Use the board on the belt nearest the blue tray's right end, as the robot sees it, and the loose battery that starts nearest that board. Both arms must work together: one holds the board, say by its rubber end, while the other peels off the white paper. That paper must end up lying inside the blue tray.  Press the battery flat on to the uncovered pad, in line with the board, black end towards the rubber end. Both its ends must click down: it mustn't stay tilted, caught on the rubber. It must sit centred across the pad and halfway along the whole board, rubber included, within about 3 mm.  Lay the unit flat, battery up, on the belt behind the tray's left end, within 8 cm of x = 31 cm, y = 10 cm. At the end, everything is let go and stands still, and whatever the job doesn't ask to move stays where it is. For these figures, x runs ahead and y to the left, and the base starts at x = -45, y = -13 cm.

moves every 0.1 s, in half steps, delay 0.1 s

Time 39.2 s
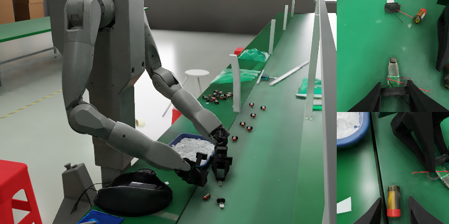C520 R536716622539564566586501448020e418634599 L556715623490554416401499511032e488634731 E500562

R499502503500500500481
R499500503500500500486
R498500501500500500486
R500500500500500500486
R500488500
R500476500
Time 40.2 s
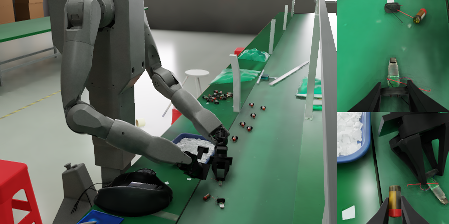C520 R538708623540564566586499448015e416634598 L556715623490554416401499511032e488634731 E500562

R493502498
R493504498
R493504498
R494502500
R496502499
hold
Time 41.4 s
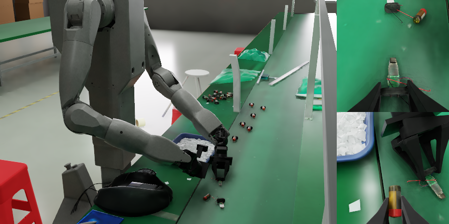C520 R535705620535564569588502453015e418632594 L556715623490554416401499511032e488634731 E500562

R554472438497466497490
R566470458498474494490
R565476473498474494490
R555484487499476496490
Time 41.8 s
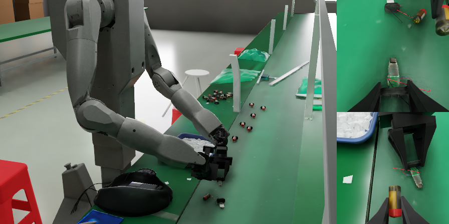C520 R544701609521564574596500473003e433628590 L556715623490554416401499511032e488634731 E500562

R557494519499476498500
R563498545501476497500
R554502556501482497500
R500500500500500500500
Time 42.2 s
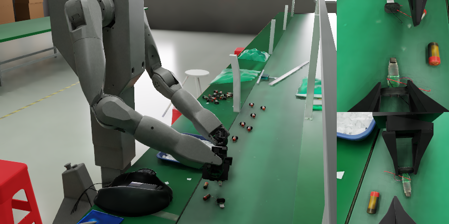C520 R552703615509565576599501487000e446626592 L556715623490554416401499511032e488634731 E500562

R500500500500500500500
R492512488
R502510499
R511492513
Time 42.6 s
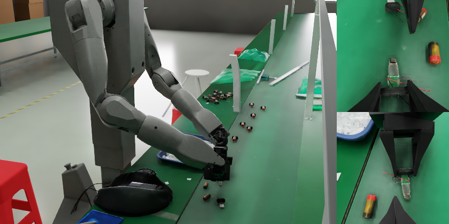C520 R550705613508565575599503487000e448626593 L556715623491554416401499511032e488634731 E500562

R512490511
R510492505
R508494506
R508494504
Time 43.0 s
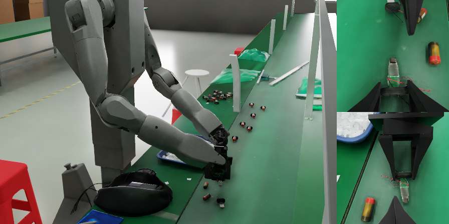C520 R551704614508565576599502487000e449626594 L556715623491554416401499511032e488634731 E500562

R503498503
hold
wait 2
R497498497500500500536 L504492501498502501490
R494498494500500500536 L509484503500504500490
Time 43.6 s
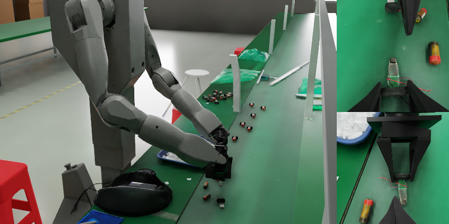C520 R551703614508565576599501488004e449626594 L556715623491554416401499511032e488634731 E500562

R490500495490504501529 L517486507500510500490
R485506500480506504508 L520492510500516500490
R471510495468510506500 L525496513500516500490
R457514491461512508500 L523496507500514500490
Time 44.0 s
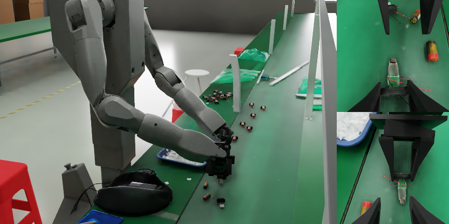C520 R552702616511573567599500484036e444626591 L559713625483554418402499520032e493632729 E500562

R447512485454514508500 L513500502500510500490
R446512484450516508500 L503502497
R456520495456512508500 L498506494
R467528508463506508500 L494512496
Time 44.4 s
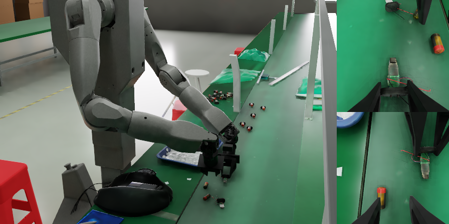C520 R544704614512590542597499475036e434627587 L562713626480554418403500524032e497629727 E500562

R483532512473504507500 L494512500
R493526519482502504500 L497502497
R502514512492502502500
R501506504
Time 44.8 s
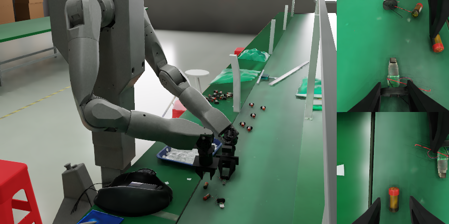C520 R540711617508596526597499474036e432627588 L561715626479554418403500524032e497629725 E500562

R503500495
R502498493
R499500492
R499500496
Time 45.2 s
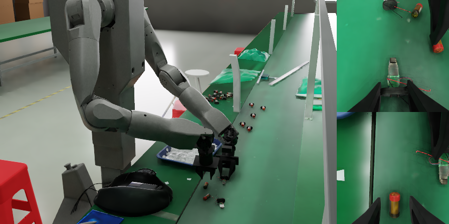C520 R540710618508596526596499473036e433628589 L561715626479553418403499524032e497629725 E500562

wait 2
R496514489
R493528477499502503500
R493530479
R496524489
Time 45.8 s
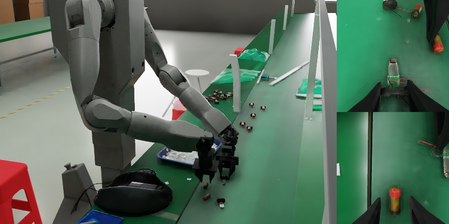C520 R539715613507597524596500471036e433628589 L561715626479553418403499524032e497629725 E500562

R501516497
R501514504
R502508506
R502504506
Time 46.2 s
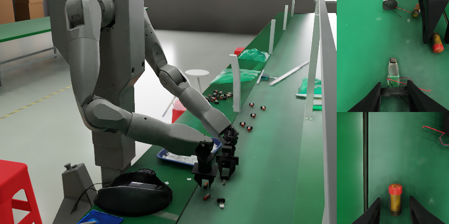C520 R539717612507597524596500471036e433628589 L561715626479553418403499524032e497629725 E500562

R502500506
R503500503
R503500503
R503498503
R501498504
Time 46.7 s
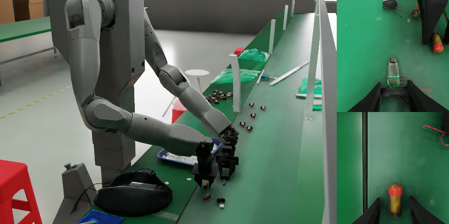C520 R539717612507597525596500471036e433628590 L561715626479553418403499524032e497629725 E500562

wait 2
R501500504500500500492
R502500508500500500492
R502500508500500500468
R501500504500500500473
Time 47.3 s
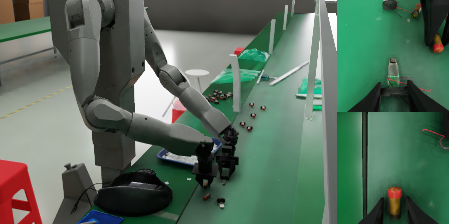C520 R539717613507597525596500472016e433628590 L561715626479554418403499524032e497629725 E500562

R500500500498500501485
R499500498498500501486
R500498500500500500486
R497488499
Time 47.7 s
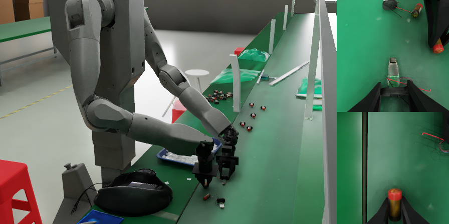C520 R539717614507597525596500472015e434628590 L561715626479554418403499524032e497629725 E500562

R497476499
R496480499500486500490
R494490494498472501490
R494498487498458501490
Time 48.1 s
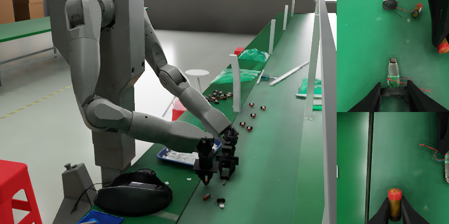C520 R539714616506596526598499481015e435627589 L561715626479554418403499524032e497629725 E500562

R497496484498452501490
R498494482498444501490
R500494481497438499490
R501494483497434499490
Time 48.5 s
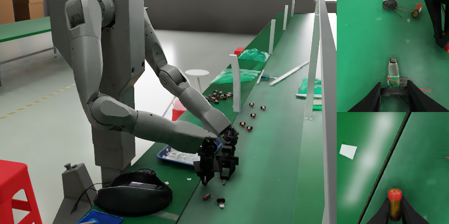C520 R538715615495596526598499522015e440624585 L561715626479553418403499524032e497629725 E500562

R499494484498432501490
R499494484498432501490
R501494483498432501490
R502494487498432501490
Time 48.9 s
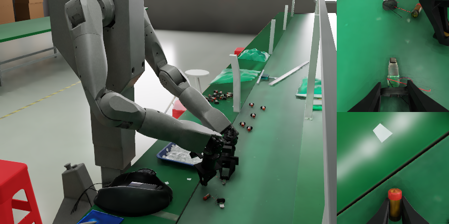C520 R536715613483596521576499566015e447620583 L561715626479553418403499524032e497629725 E500562

R500494487497432499490
R501494491499434498490
R500494494500436500490
R503494495500444500490e565426454
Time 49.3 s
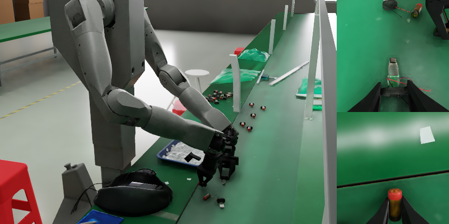C520 R534715612475596510536500593015e453616581 L561715626479553418403499524032e497629725 E500562

R507490489499450498490e595386436
R514484477499456496490e603376440
R514482464497454497490e604372446
R511486463497460499490e590390461
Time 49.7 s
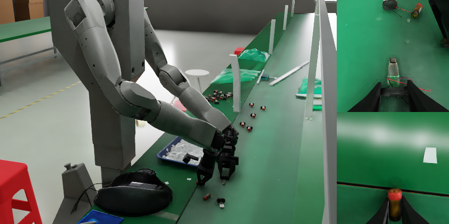C520 R534716615474596506517498598015e462607577 L561715626479553418403499524032e497629725 E500562

R507492464496466499490e575408472
R509496468496476499490e556434484
R513498475497484499490e538460494
R522498489499494496490
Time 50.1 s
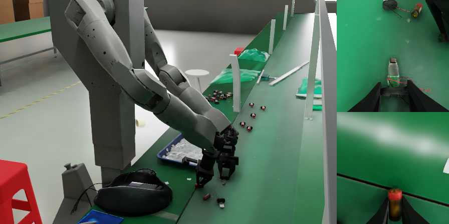C520 R532717611472596502504499600015e470597573 L561715626479553418403499524032e497629725 E500562

R516504497
R501508502
R494508500
R494506500
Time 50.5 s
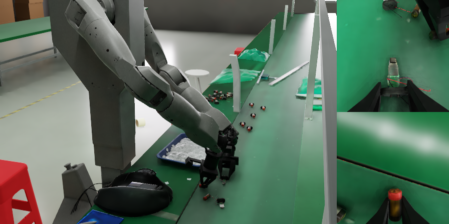C520 R535716610474597501502499600015e473595574 L561715626479553418403499524032e497629725 E500562

R496504499
R496504499
R496504499
R496502499
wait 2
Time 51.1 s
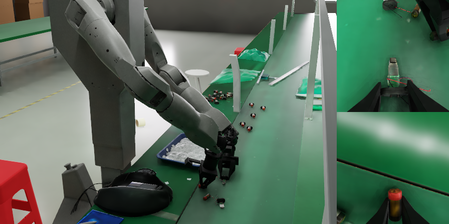C520 R535717610474597501502499600015e473596574 L561715626479553418403499524032e497629725 E500562

hold
R500502500
R500506500
R500504500
hold
R501500502500500500518
R501500504500500500518
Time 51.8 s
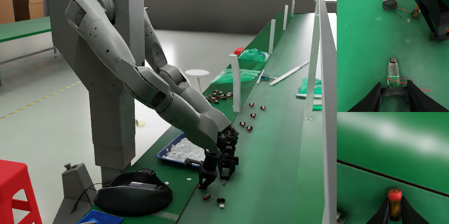C520 R535717610474597501502500600016e473596574 L561715626479553418403499524032e497629725 E500562

R501500504500500500516
hold
hold
hold
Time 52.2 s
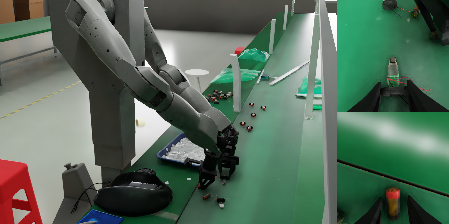C520 R535717610474597501502500600031e472596574 L561715626479553418403499524032e497629725 E500562

hold
R500482500
R500464500
R500458500503516503500
R505460490503532503500
R505474484506556506500e457520484
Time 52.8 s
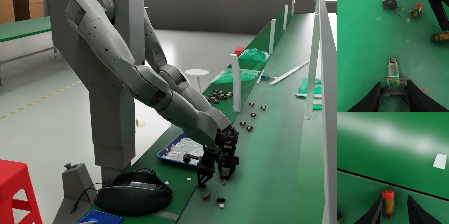C520 R534712612472596506513498599031e470596572 L561715626479553418403499524032e497629725 E500562

R498486486510572512500e446534488
R484500495516590516500e438538489
R462518487514592519500
R467514481512590519500
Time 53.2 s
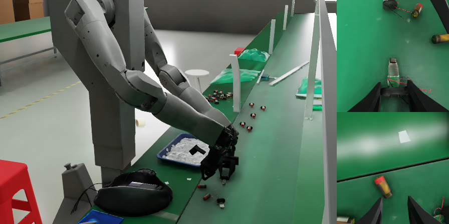C520 R536709613476592530564492576031e462599569 L561715626479553418403499524032e497629725 E500562

R479502481512592517500
R489498485511590515500
R488496487513586515500
R483502493515582508500
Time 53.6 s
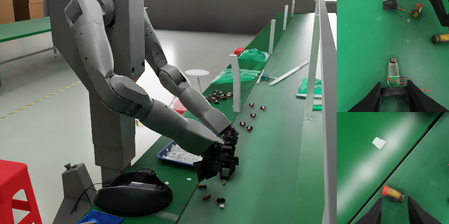C520 R536708611490587548596496528031e452602565 L561715626479553418403499524032e497629725 E500562

R478506497515580500500e397520479
R473508496513574496500e390520483
R474508498510556497500e415514490
R475506502509558495500e417512491
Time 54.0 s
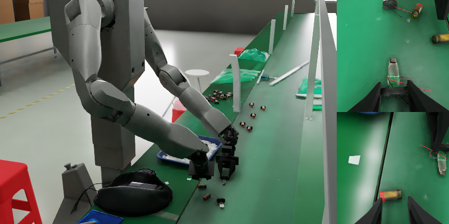C520 R535707611520581554596494473031e435605562 L561715625479553418403499524032e497629725 E500562

R479504500507544496500
R480504502509544495500
R485504499507540496500
R488498502508548493500
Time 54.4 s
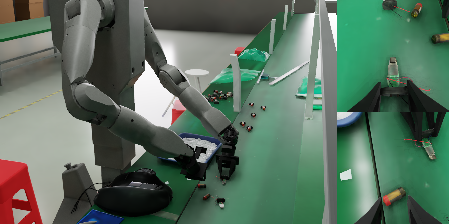C520 R535707611540577549583492445031e424607561 L561715625479553418403499524032e497629725 E500562

R483502499507542496500
R479504507509546495500
R484504503507542496500
R485504507511548494500
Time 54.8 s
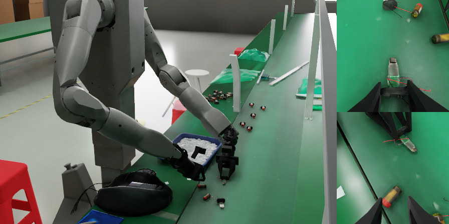C520 R534707610560572534557492418031e413610564 L561715625479553418403499524032e497629725 E500562

R487504506509542495500
R485504511511552494500e447536544
R488500516512558492500e444548560
R487502517510548493500e453542555
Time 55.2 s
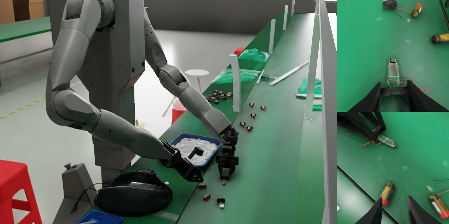C520 R534706608571568518530493405031e406614568 L561715625479553418403499524032e497629725 E500562

R480510523511542494500e461538555
R485508518511542494500
R500512513507528496500
R509520514505510496500
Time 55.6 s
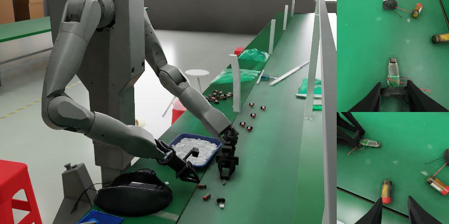C520 R531708609576565498500498400031e399621578 L561715625479553418403499524032e497629725 E500562

R512512505
R509500495
R511492494
R509490495
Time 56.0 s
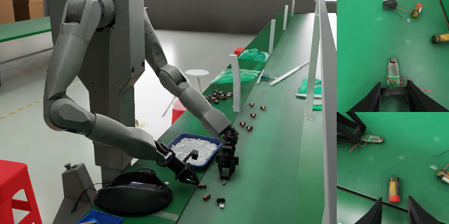C520 R531711611576565498497500400031e399624582 L561715625479553418403499524032e497629725 E500562

R509490495
R509492495
R507494496
R503496497
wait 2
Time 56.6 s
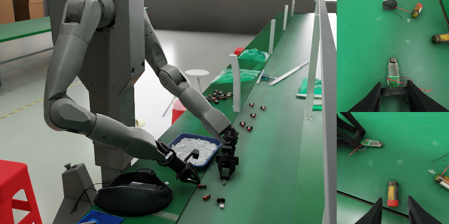C520 R532711611577564498497500400031e400624582 L561715625479553418403499524032e497629725 E500562

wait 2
R509510503
R520522504500502500500
R523524501
R523520512
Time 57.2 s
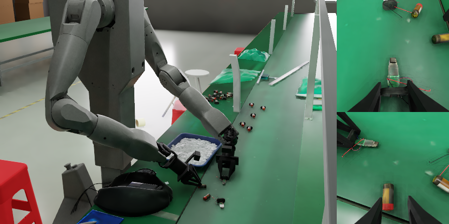C520 R535713609577564496496499400031e402625583 L561715625479553418403499524032e497629725 E500562

R514518512
R509518503
R507510502
R503504503
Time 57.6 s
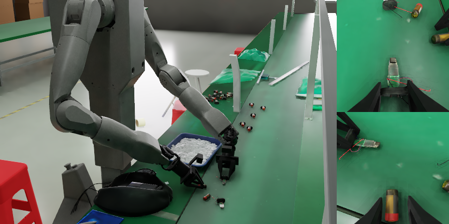C520 R536716610577564497496499400031e404627585 L561715625479553418403499524032e497629725 E500562

R502500506
R501502504
R501502504
R502502506
R501500504
hold
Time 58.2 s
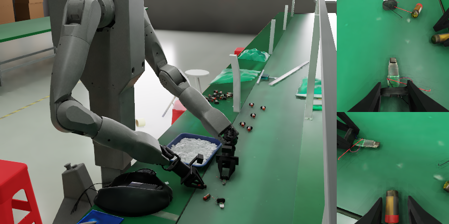C520 R537716611577564497496500400031e405627585 L561715625479553418403499524032e497629725 E500562

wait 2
R498502501
R498504501
R497504503
R497504505
R499502504
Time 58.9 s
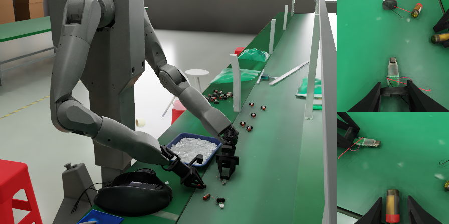C520 R537716611577564497496500400031e405627586 L561715625479553418403499524032e497629725 E500562

R499502503
hold
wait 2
R498502501500502500496
R496504501
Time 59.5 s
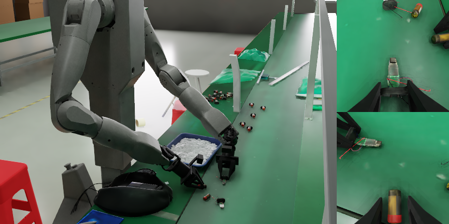C520 R537717611577564497496500400031e405627586 L561715625479553418403499524032e497629725 E500562

R498504501501500502470
R499500498500500500473
R499500498500500500486
R497502497500500500486
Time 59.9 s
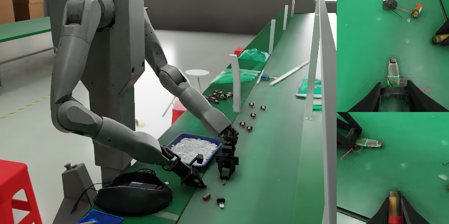C520 R537717612577564497496500400015e405627586 L561715625479553418403499524032e497629725 E500562

R499502496498500501486
R497490497
R497480499
R500470500
R497466499
R497478497
R497490497
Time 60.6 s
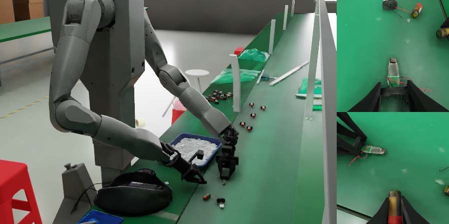C520 R537711613577563497497500400015e404626584 L561715625479553418403499524032e497629725 E500562

R496500499
R497502497
R497502497
hold
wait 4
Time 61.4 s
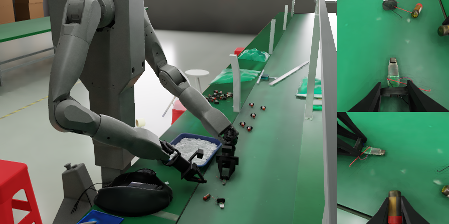C520 R537711612577564497496499400015e403626583 L561715625479553418403499524032e497629725 E500562

hold
R511482501
R521466500502498499490
R528464502502480499490
R527472500499464498490
R530474488497452497490
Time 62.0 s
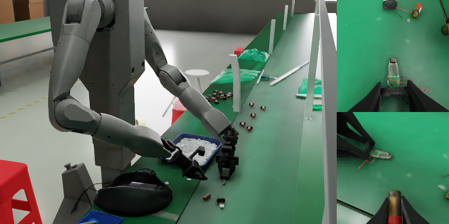C520 R539707616576565508509502400015e406623580 L561715625479553418403499524032e497629725 E500562

R531478484497444497490
R535478478495440497490
R539474479497440497490
R543472484497440497490
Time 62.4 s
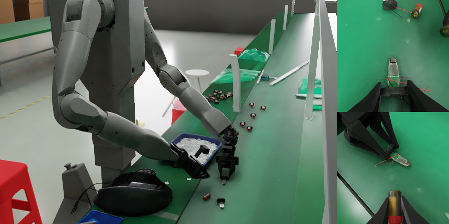C520 R541706616567565536545502411015e413617571 L561715625479553418403499524032e497629725 E500562

R542472487498440494490e573482485
R541472489498440494490e578488496
R539478492499440496490
R545478509499442496490
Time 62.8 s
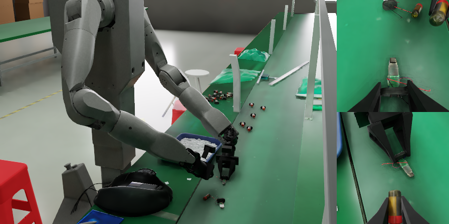C520 R544704612543565562582501443015e429613568 L561715625479553418403499524032e497629725 E500562

R552476517501444496490
R563482534501458496490
R572492548501470496490
R561498554501478497490
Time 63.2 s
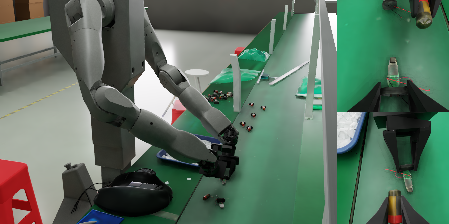C520 R552702615524565572595500468015e444612572 L561715625479553418403499524032e497629725 E500562

R547502554501482497490
R527510533499492498490
R514520517
R504522501
